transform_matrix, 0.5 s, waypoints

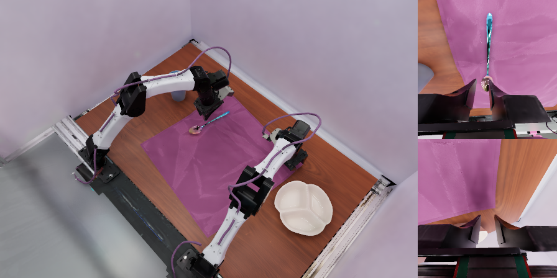R 548 -275 48, 34 -3 -94, 93 -12 34, 33. L 448 142 62, 21 -2 -98, -17 -99 -1, 27. Camera -99 -430 1192, 36 36 -86, 71 -71 0
right matrix: 0.123 0.931 0.342 0.548 0.992 -0.121 -0.029 -0.275 0.015 0.343 -0.939 0.048; gripper: 0.033
left matrix: 0.962 -0.172 0.213 0.448 -0.171 -0.985 -0.025 0.142 0.214 -0.013 -0.977 0.062; gripper: 0.027

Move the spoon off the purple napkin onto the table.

right matrix: 0.159 0.932 0.325 0.553 0.987 -0.147 -0.063 -0.262 -0.011 0.331 -0.944 0.039
left matrix: 0.969 -0.172 0.175 0.440 -0.171 -0.985 -0.025 0.139 0.177 -0.006 -0.984 0.053; gripper: 0.026
